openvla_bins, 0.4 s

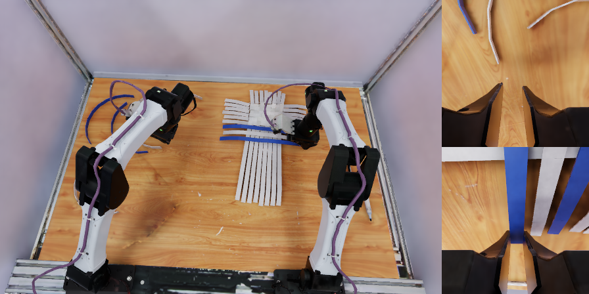R 298 -8 912, -14 46 87, 12 -87 48, 14. L -194 -34 879, -45 20 87, 28 -89 36, 24. Camera 855, 0 -41 -91

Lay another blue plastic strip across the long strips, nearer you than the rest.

128 128 128 128 128 128 0 120 128 130 127 135 90 71
